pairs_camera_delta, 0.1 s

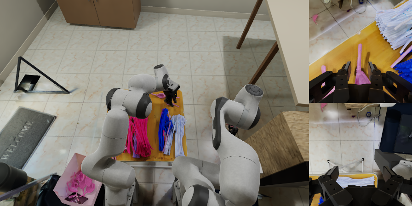R 391 125 1026, -1 54 84, -4 84 -54, 85. L 141 -1 1424, 35 72 60, -61 66 -43, 33. Camera 1247, -1 -53 -85

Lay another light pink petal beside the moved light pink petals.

R: position x=+0 y=+0 z=+0 grip=+1 | L: position x=-2 y=-9 z=-17 rotation rx=+0.0 ry=+0.1 rz=+0.3 grip=+13
